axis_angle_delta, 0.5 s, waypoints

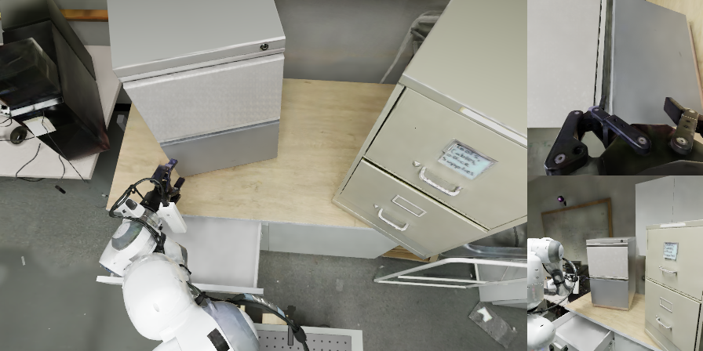R 594 236 295, 92 -31 -23, -27 -8 -96, 88. Camera 196 -58 1299, 36 3 -93, 6 -100 -1

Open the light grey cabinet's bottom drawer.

position: 2.9 0.9 -0.6; rotation: 0.27 0.00 0.96 5.0
